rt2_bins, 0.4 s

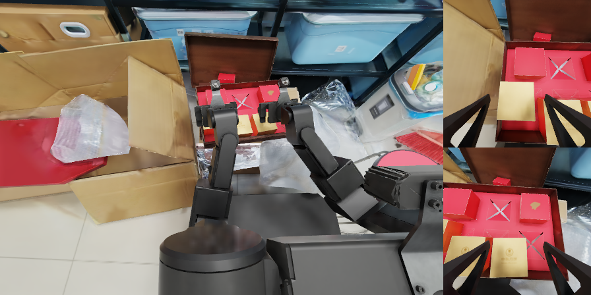R 468 -8 490, 64 18 -75, 19 -98 -7, 93. L 448 205 501, 63 18 -75, 19 -98 -8, 93. Camera 69 194 1091, 38 -2 -93, -2 -100 2

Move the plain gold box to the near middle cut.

0 116 132 124 129 128 129 16 128 128 128 128 128 128 16
